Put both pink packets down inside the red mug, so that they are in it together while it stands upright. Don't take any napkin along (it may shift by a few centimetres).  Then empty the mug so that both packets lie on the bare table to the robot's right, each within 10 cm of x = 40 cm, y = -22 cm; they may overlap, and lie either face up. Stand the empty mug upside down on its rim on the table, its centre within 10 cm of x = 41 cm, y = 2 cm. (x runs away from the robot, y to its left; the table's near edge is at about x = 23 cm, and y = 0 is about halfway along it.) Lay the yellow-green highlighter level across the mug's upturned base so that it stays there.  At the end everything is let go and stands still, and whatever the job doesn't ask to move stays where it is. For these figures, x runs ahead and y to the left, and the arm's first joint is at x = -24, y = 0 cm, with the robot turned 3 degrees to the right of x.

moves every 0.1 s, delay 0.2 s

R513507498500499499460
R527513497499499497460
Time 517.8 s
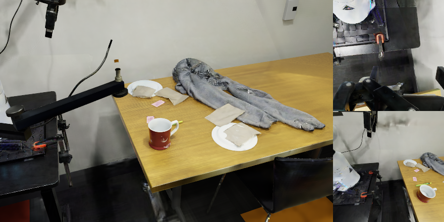C534 R393590510466594508481485597088e311506452

R550525494499497495460
R568533491498496494470
R581539488498496493479
R589541488498495493488
R593542489498495494500
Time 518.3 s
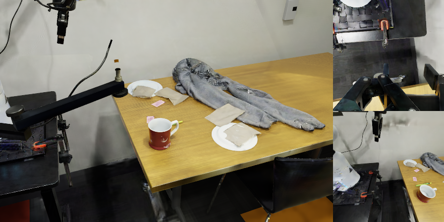C534 R405596509472596507478487597053e319502455

R595542489497495494500
R596542490497495493500
R596542490497495493500
R596543490498494493500
R596543489498494492500
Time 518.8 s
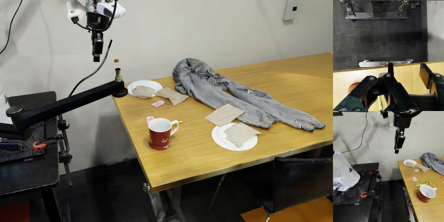C534 R439614505484599504472492596045e348497466

R595542489498495492500
R593541489498495492500
R584537491498496493500
R577533491498496494500
R563526493498497495500
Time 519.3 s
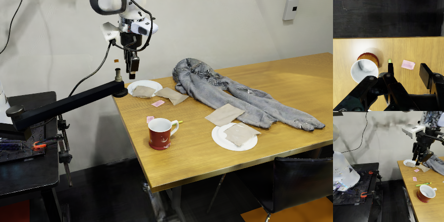C534 R470629501494600502466496594045e374501474

R553520494498497495500
R541513495499497496500
R532508496499497497500
R522503496499498498500
R516499497
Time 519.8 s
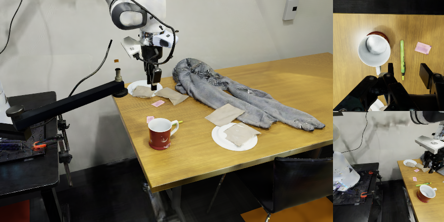C534 R485637500498600501464499593045e388508478

R512498497
R509497496
R508498496
R507498496
R506499497
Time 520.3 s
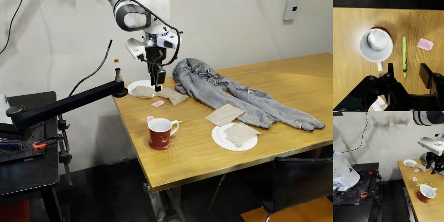C534 R488638500499600500464499593045e390509479

R505499498
R503500499
hold
hold
hold
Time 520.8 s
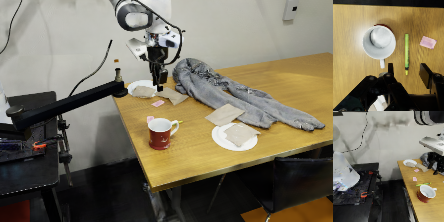C534 R490637499500600500463500593045e391510479

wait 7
R499508512500498500500
R498517524500495500500
R499531544500492500500
R501544560500489499500
R504553570501487499500
R505558574501487499500
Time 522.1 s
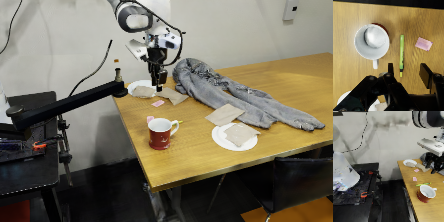C534 R488643508499600500457500590045e394513482

R507559574500487499500
R509559573500487498500
R510557573500488498500
R510556572501489498500
R510551566501490498500
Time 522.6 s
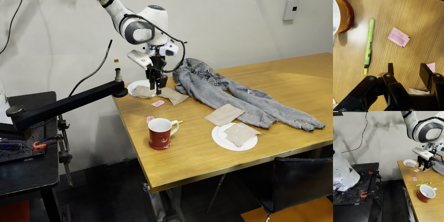C534 R486661532498600499441499581045e403524492

R510546560501491498500
R510538549500493498500
R510532541500495498500
R509523531500497498500
R507517523501498499500
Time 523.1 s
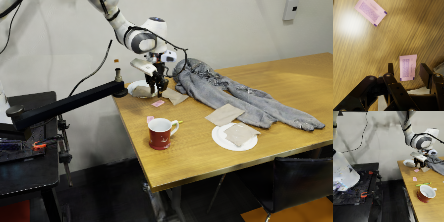C534 R487678556499600499430500571045e410540503

R506510514
R504506509
R503503505
R501502504
R500502503
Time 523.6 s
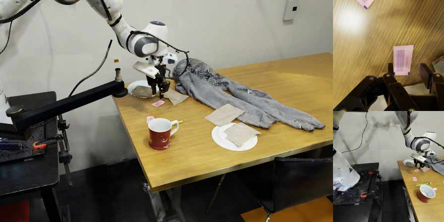C534 R489682560500600500428500570045e411546506

R499502503
R499502503
R499501502
hold
hold
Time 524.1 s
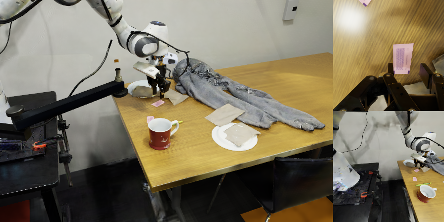C534 R489683561500600501428500569045e411547506

hold
hold
R500508499
R500515499
R500520499
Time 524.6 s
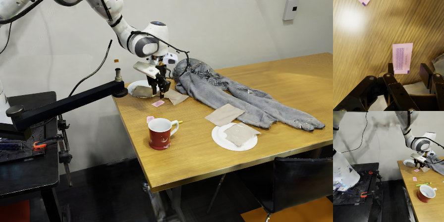C534 R489683561500600500428500570045e412547507

R502521500500501500500
R504519501
R505515501
R505513501
R505510501
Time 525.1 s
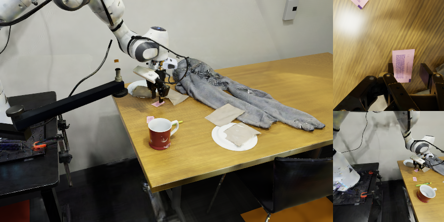C534 R488689561498600499429499570045e413551507

R505509501
R505509501
R505508501
R505506501
R506504501
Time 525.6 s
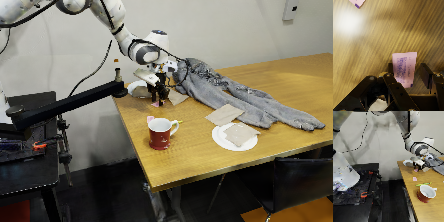C534 R488692561497600499429499570045e414554508

R506502502501501497500
R505502501
R504502501
R503502500
R501502499
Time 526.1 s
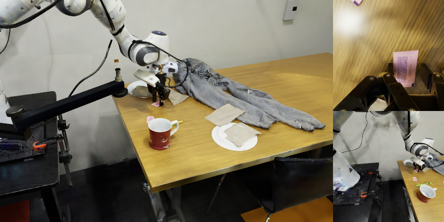C534 R489693561499600500429499571045e414555508

R500502498
R499502498
R499502498
R498501498
R498501498
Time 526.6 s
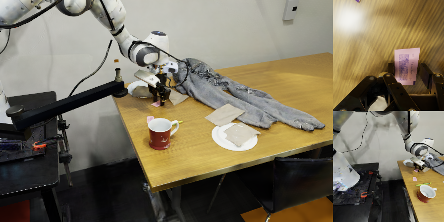C534 R489693562500600500430500571045e414555508

R498501498
R498501498
R498501498
R498500498500500500460
R498499498500500500460
R498498498500500501460
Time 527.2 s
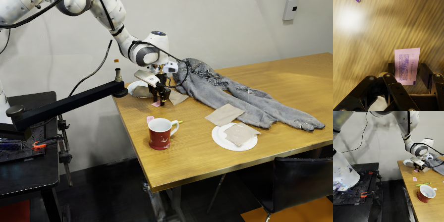C534 R490693562500600500430500571044e414555508

R496496498499500501466
R496496498499500501466
R496496498499500501466
R496496498
R496496498
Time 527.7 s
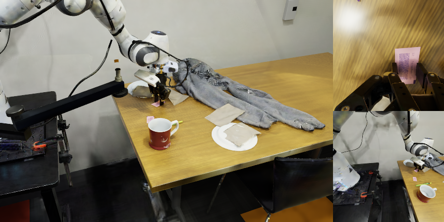C534 R490693562500600500430500571033e413554508

R496479498
R496462498
R496439498
R495418498
R492414486
R489418475499502503490
R487437450499505503490
R487455430500507503490
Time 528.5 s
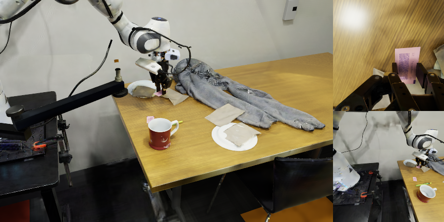C534 R492676562503600500430502571033e411544506

R487472414500509504490
R487482409501509503490
R489486410502509502490
R489488413503508501490
R490487417504508501490
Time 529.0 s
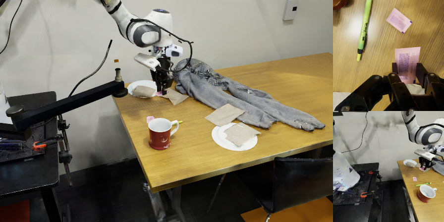C534 R493665535501600497438503578033e407530495

R491486420504508501490
R492486429504507500490
R493486437504506500490
R493486452503504500490
R494486463503503500490
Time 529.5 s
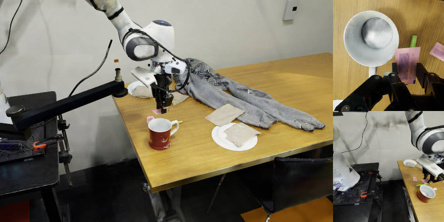C534 R493665501500600497449503586034e407524483

R496487477503502499490
R496487487504501499490
R497488496504499499490
R497488501504499500490
R497487504503498500490
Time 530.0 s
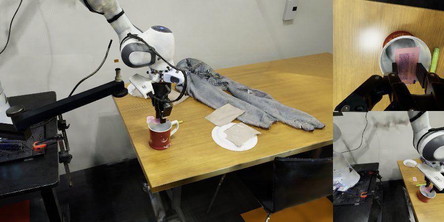C534 R493665486499600497454503589034e406522477

R498487505503498500490
R498487505503498500490
R497487505503498500490
R497489505503499500490
R496492504
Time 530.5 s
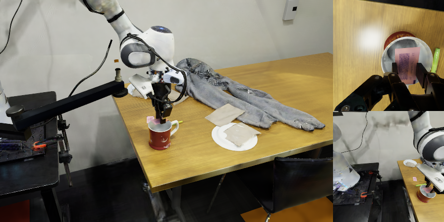C534 R493664485500600498454502589034e406522477

R496496503
R497499501
R498501500
hold
hold
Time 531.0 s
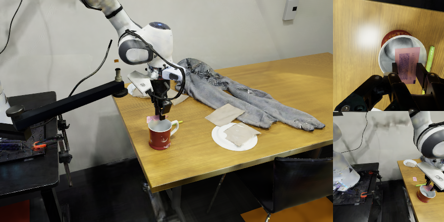C534 R492661486500600500453500588034e404520476

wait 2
R502501500
R502501500
R502501500
R502501500
R502512500
R503524500
R503533500
R505537500
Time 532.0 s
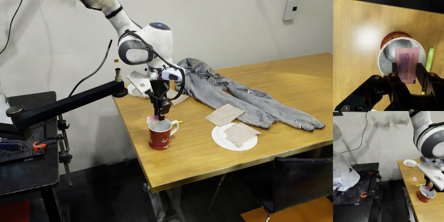C534 R491662486499600500453500588034e404520476

R509535500
R511526501500499497490
R511521501500499497490
R511519501500499497490
R510522501500499497490
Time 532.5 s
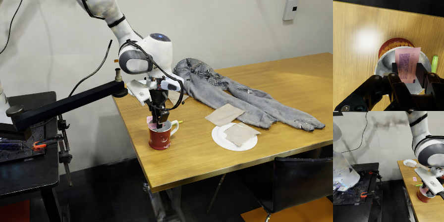C534 R490671486497600500454499589034e408524477

R510524501500499497490
R510527501500499497490
R510530501500499497490
R510533501500499497490
R510533501500499497490
R510532500500500497490
R510531500500500497490
R510531500500500497490
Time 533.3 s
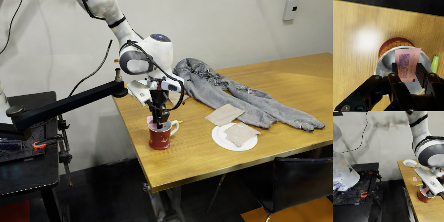C534 R490671486497600500453499588034e409525477

R509530500500500497490
R509530500500500497490
R508529500500500497490
R508528500500500497490
R508528500500499497490
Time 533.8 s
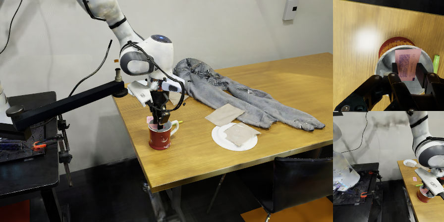C534 R490672486497600500453499588034e409525477

R507527500500499497490
R507527500500500497490
R506527500500500497490
R506526500
R505526500
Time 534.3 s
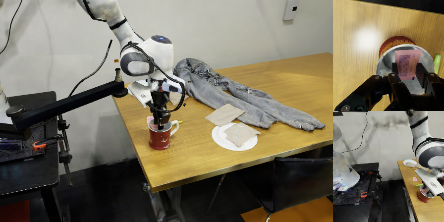C534 R491673486498600500453499588034e410526477

R505525500
R505524500
R505524500
R505521500
R505514501
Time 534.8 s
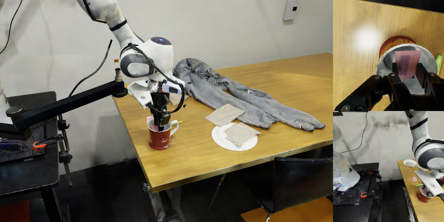C534 R491676486498600500453499588034e411527477

R505504501
R504496501
R500500500
R500500500
hold
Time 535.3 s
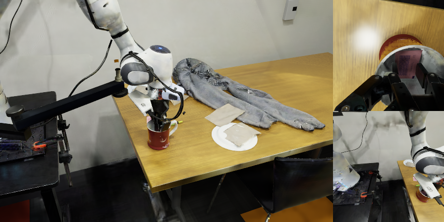C534 R491681486499600500453500588034e413531477

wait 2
R499496499
R500493498
R499493498
R499493498
R499493498
R499493498
R499493498
R499493498
R499493499
R498493499
R498494500
R497495500
R496497500
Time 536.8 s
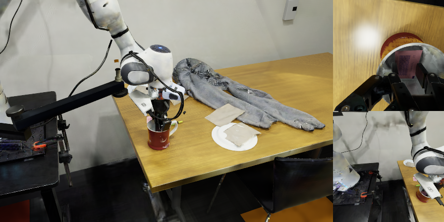C534 R492680486500600500453500588034e413531477

R495499500
R496500500
R497500500
hold
hold
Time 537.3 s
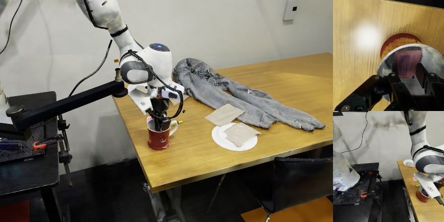C534 R492679486500600500453500588034e413530477

hold
hold
R500500501500499501514
R500500501500500501512
R500500500500500501512
R501500500500500501507
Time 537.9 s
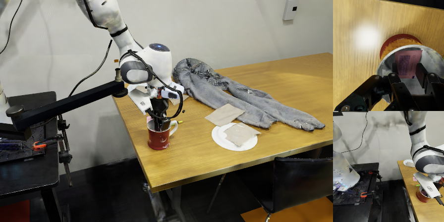C534 R491679486500600500453500588036e412530477

hold
R502500500
R503500500
R503501500
R502501500
